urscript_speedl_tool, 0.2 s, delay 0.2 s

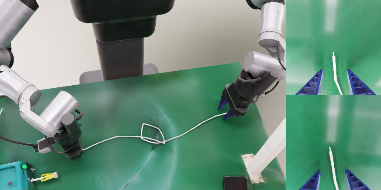R -221 1107 436, 0 100 0, -27 0 96, 39. L 297 1108 582, -25 96 -7, 27 0 -96, 39. Camera 1123, 0 86 51, 100 0 0

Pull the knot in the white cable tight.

speedl(in_tool([0.001, 0.002, -0.213, -0.01, 0.00, 0.01]), a=5) # right
rq_move(157) # right
speedl(in_tool([-0.058, 0.001, -0.208, -0.01, 0.00, 0.00]), a=5) # left
rq_move(156) # left
